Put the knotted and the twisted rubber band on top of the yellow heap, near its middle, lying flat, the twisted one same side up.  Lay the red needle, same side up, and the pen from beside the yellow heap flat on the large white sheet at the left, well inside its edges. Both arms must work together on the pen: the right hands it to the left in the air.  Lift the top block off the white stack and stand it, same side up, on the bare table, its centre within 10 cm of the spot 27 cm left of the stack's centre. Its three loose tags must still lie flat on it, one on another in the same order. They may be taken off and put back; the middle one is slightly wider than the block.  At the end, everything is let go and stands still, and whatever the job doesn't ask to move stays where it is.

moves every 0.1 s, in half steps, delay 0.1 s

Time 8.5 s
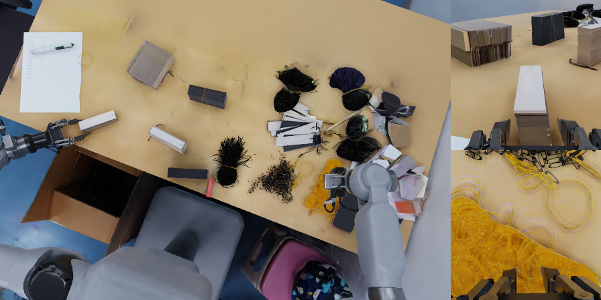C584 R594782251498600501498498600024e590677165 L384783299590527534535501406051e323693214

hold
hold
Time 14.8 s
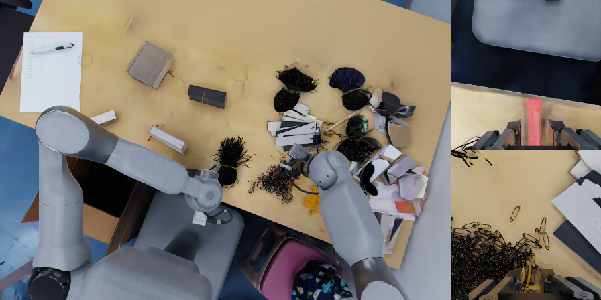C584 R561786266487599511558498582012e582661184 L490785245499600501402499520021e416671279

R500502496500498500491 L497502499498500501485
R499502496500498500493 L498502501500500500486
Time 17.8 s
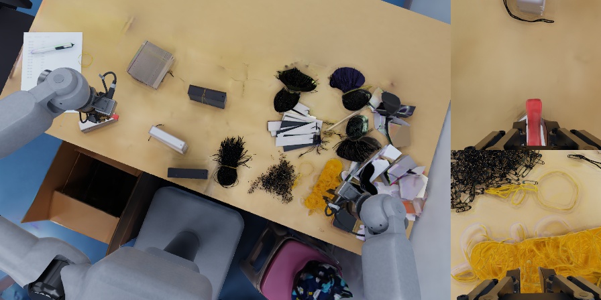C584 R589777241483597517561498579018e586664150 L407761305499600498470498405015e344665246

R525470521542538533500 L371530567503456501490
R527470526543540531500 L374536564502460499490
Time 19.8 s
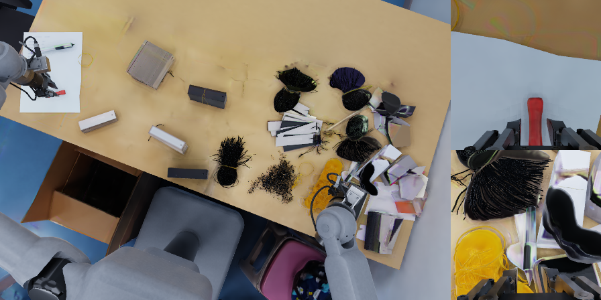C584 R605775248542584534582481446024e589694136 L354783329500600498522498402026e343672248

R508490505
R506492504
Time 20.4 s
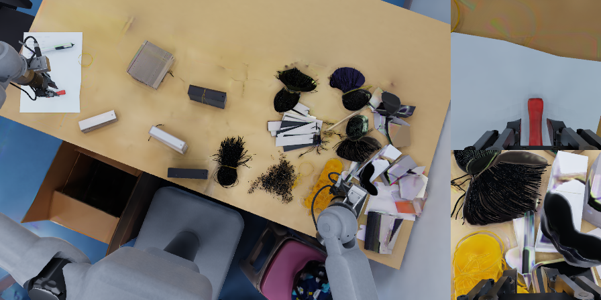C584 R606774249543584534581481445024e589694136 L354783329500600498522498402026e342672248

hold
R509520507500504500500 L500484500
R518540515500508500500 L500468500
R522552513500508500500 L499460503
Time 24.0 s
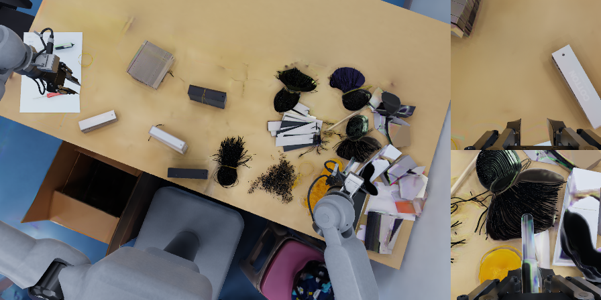C584 R598767257540585535584481449016e591695144 L389753323518598494480497402026e346659245

R379458554504444499490 L626470472497530486514
R369456555503436497490e491368533 L628474471496526489510
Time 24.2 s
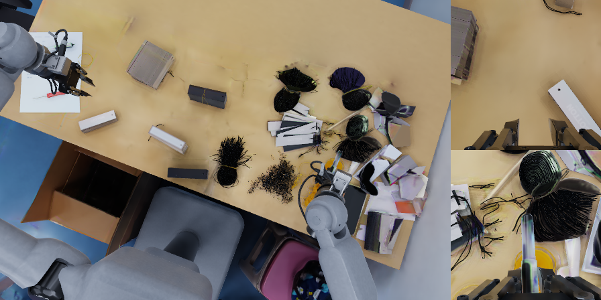C584 R589765261534585541590483461016e591690145 L402750320522597491469498405033e348657247

R355452558503430497490e484362542 L626478472496522489500e552466530
R352454555504430494490e482380549 L628484471497518491500e556466530
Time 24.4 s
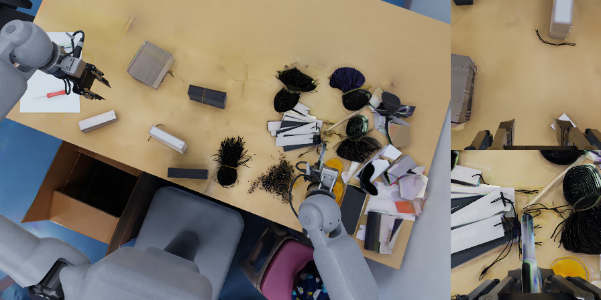C584 R576763267524585547597484480015e590680149 L415747318526596488461498408039e353655250

R370458551504440494490 L624488473497514493500
R375472549503448497490 L627492469497510493500
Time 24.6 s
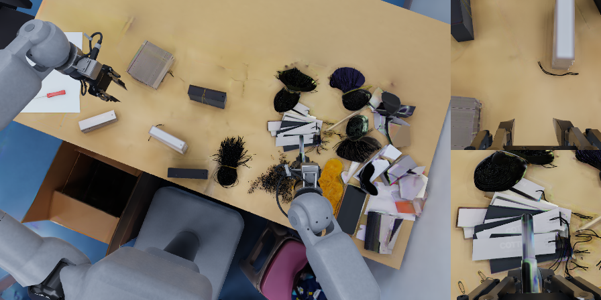C584 R562759272513584552598482504015e589669154 L427745315528595485456499410039e358651253

R376474551505450496490 L627492469495510493500
R374478551507450495490 L629492469495512493500
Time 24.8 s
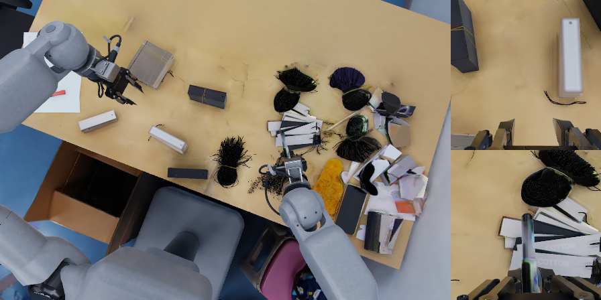C584 R549758276504584554596482522015e587665161 L440744313531594483454499411039e364650256

R372480552507452497490 L629492473495510493500
R372482552506454498490 L616492474497508493500
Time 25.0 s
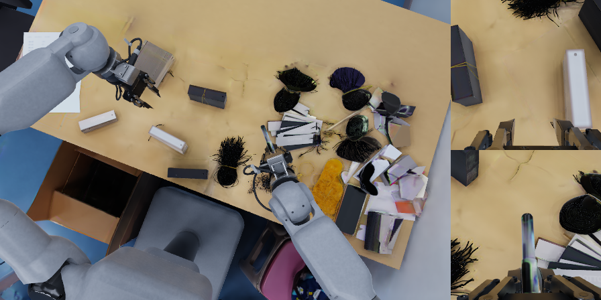C584 R536757281495583555590480538015e585661168 L453743310532593480450499413039e371649259

R372482552506454498490e460456592 L605494478498508494500
R373480554507454497490e453460592 L579496483497506497500
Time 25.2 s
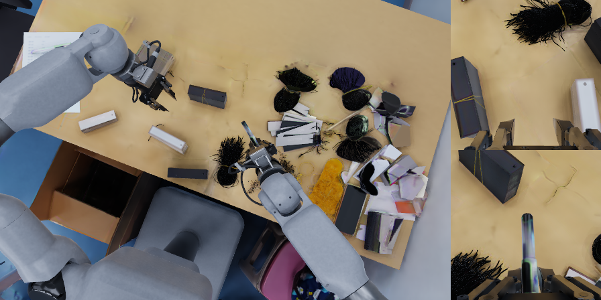C584 R523756285486583554583480552015e582658177 L465742307534592478448499415039e377648262

R374482551507454495490 L563496487499504496500
R381484549507458497490 L532498494
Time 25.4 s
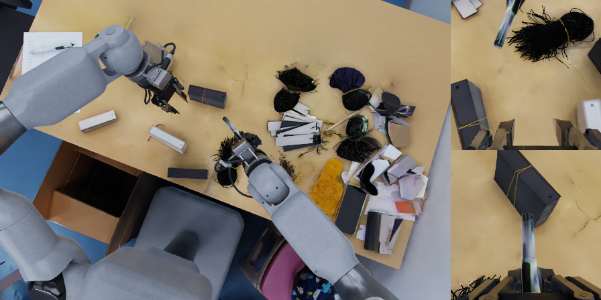C584 R511755290478583552573478565015e577654187 L472742305535591477446499416039e382648264

R390484548508462499490 L511500496
R416484538506470498490 L500502500
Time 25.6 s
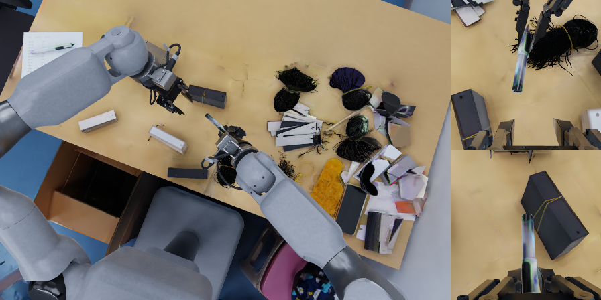C584 R499755294472582549562477575015e573652195 L475741305535591477446500416039e383648265

R435484531504478499490e455476545
R465484521504488500490e472480521
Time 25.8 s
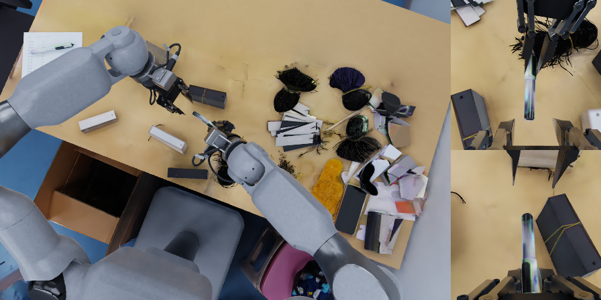C584 R491755297467582547555476580016e569651201 L475741305535591477446500416039e383648265

R489488511
R498490505
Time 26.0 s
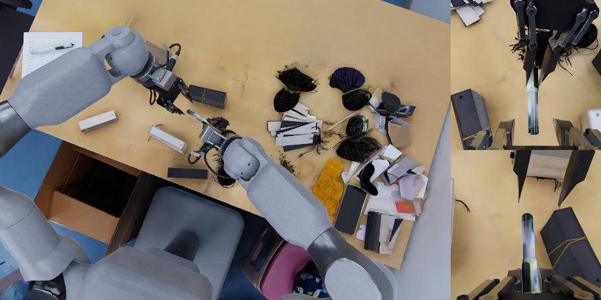C584 R489754298466582546552476582016e566649203 L475742305535591477446500416039e383648265

R495488504
R493488505
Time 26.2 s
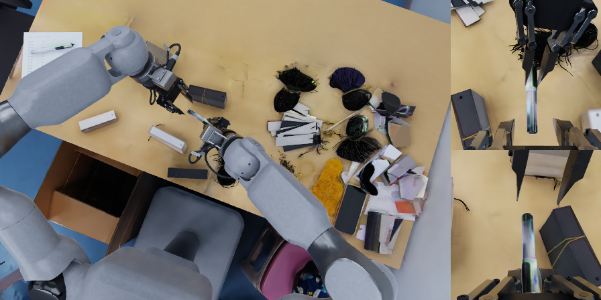C584 R489754298466582546552476582016e566649203 L475742305536591477446500416039e383648265

R493488505
R495492504
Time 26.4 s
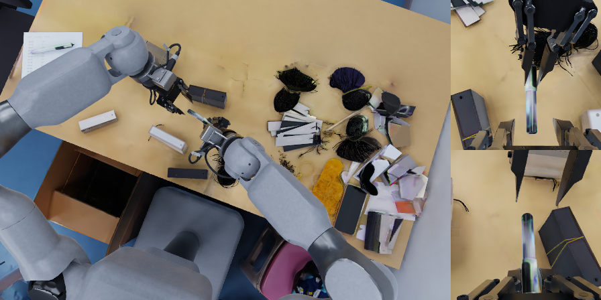C584 R489754299466582546552475582016e566649203 L475742305536591477446500416039e383648265

R497494503
R498496501
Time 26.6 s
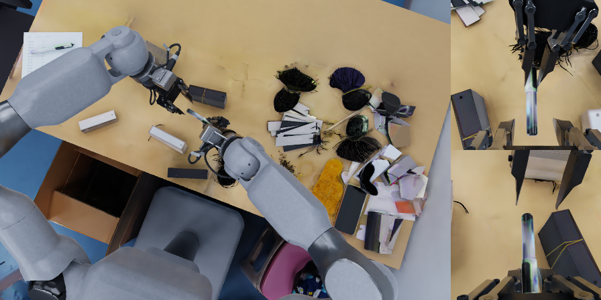C584 R489753299466582547552475582016e566649203 L475742305536591477446500416039e383648265

hold
hold
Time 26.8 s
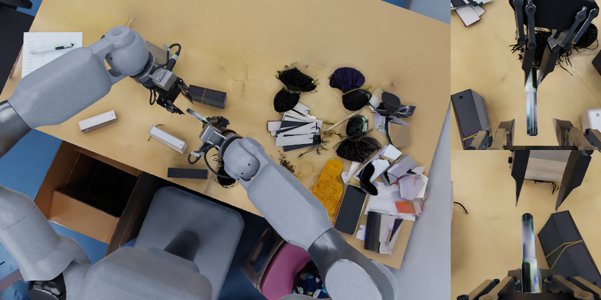C584 R488753299466581547552475582016e566649203 L475742305535591477446500416039e383648265

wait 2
L509518495
L518538491500502500500
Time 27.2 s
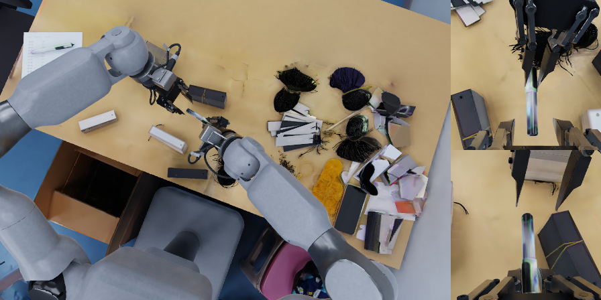C584 R488753299466581547552475582016e566649203 L475742305536591477446500416039e383648265

L520550484
L519548487498504501500
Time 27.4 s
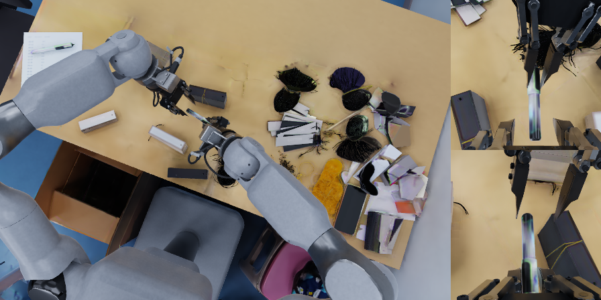C584 R488753299466581547552475582016e566649203 L477746304536591477446500416039e384649266

L515536488
L512528491
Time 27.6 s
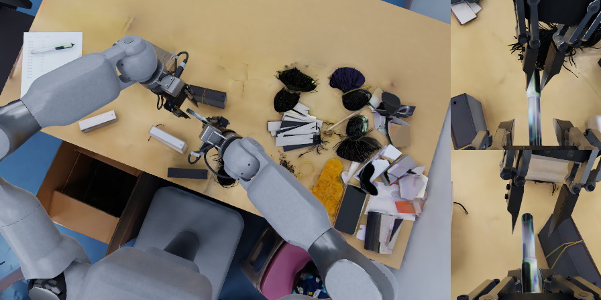C584 R488753299466581547552475582016e566649203 L479751303535591476445500417039e386651268

L508516493
L504510494
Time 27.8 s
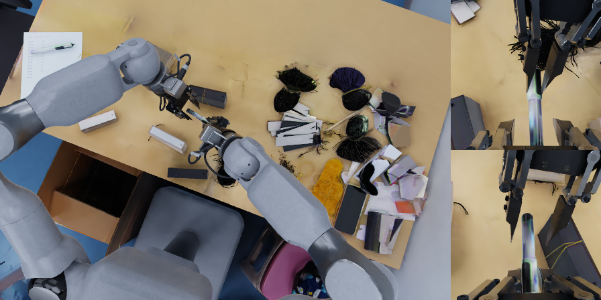C584 R488753299466581547552475582016e566649203 L480753303535590476445500417039e387652268

L501502497500502500461
L502500499500502500461
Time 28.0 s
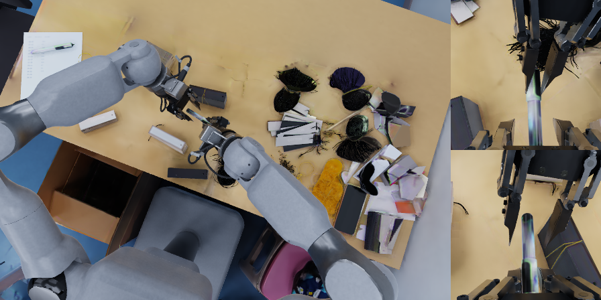C584 R488753299466581547552475582016e566649203 L480754302535590476445499417034e387652269

L502500499500500500472
L502500499500500500488
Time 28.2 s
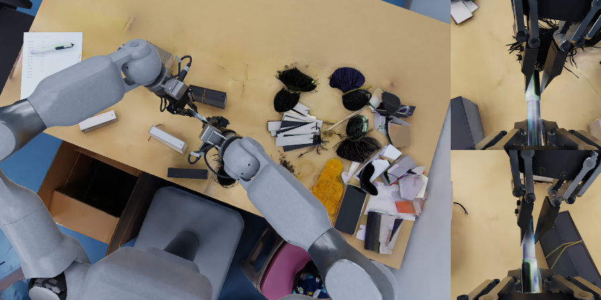C584 R488753299466581547552475582016e566649203 L480754302535590476444499417013e387652269

L502500499500500500488
L502500499500500500488
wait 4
R500500500500500500525
R500500500500500500525
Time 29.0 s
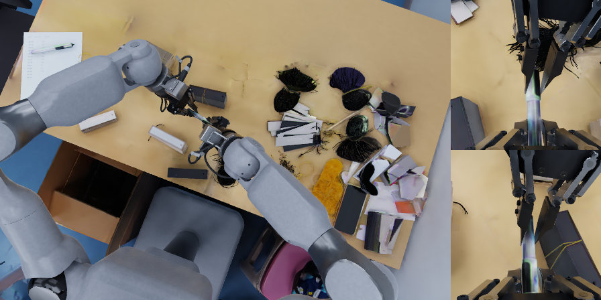C584 R489753299466581547552475582017e566649203 L480754302535591476444499417013e387652269

R500500500500500500521
R500500500500500500507
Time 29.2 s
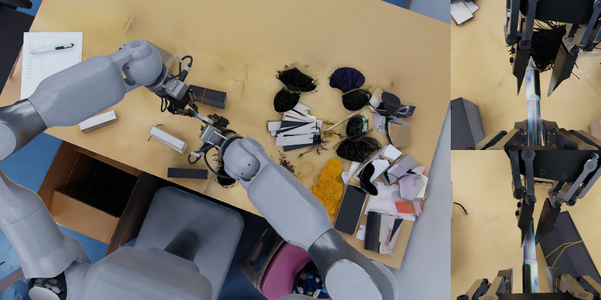C584 R488753299466581547552475582035e566649203 L480754302535590476444499417013e387652269

hold
hold
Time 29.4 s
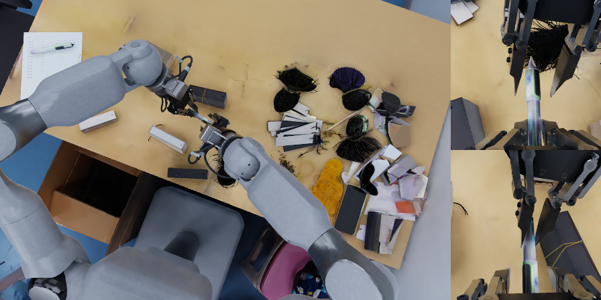C584 R488753299466581547552475582039e566649203 L480754302535590476444499417013e387652269

hold
R511476485 L472502506500494500490
R525452469 L445504514500486500490
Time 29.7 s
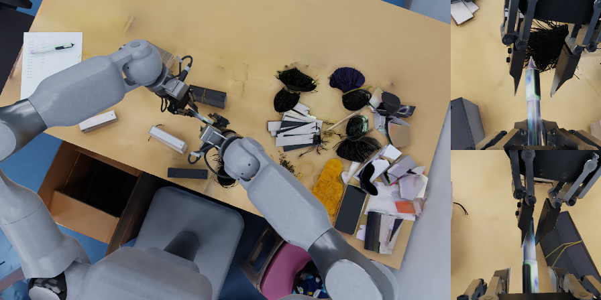C584 R489752298465581547552475582039e566649202 L480754302535590476445499417013e386652268

R555450458497502497500 L410506527501476502490
R577464448493500492500e516464422 L392508530501472502490
